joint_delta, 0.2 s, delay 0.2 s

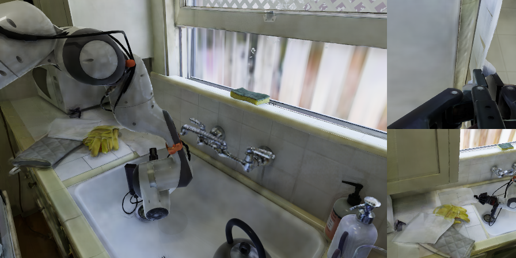R joints 0 62 -3 -110 119 89 -85, 583 203 4, 49 87 2, -2 -1 100, 9. Camera 169 -542 554, 58 67 -47, 76 -65 1

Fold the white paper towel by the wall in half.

R551318496389513666504492
